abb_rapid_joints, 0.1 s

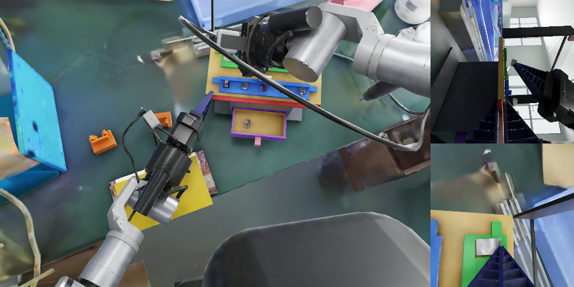R joints -86 -49 92 -76 -89 26 -122, 563 -67 141, 44 47 -76, 90 -23 38, 1. L joints -16 18 -35 -72 10 -23 -9, 468 -1 106, 82 -57 0, 0 0 100, 8. Camera 152 36 919, 24 -4 -97, -15 -99 0
T_ROB_R: MoveAbsJ [-86.0,-48.6,91.8,-75.6,-89.3,26.1,-122.0], vmax, fine, tool0;
T_ROB_R: g_MoveTo 0.9;
T_ROB_L: MoveAbsJ [-15.9,18.3,-35.3,-71.7,10.3,-23.2,-8.5], vmax, fine, tool0;
T_ROB_L: g_MoveTo 8.3;

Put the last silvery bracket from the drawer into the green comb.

T_ROB_R: MoveAbsJ [-86.1,-49.2,92.1,-76.6,-88.5,26.0,-121.0], vmax, fine, tool0;
T_ROB_R: g_MoveTo 0.0;
T_ROB_L: g_MoveTo 0.0;
